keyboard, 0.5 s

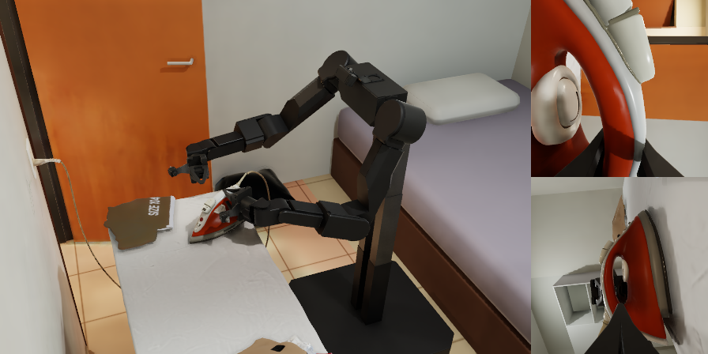R -220 1102 1583, 24 4 -97, 6 100 6, 0. L -129 1082 1480, -72 6 69, -4 -100 5, 24. Camera 1181, 0 56 83, 100 0 0

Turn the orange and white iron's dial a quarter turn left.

R> d7 f3 s12 L> a9 f20 w36 e6 x24
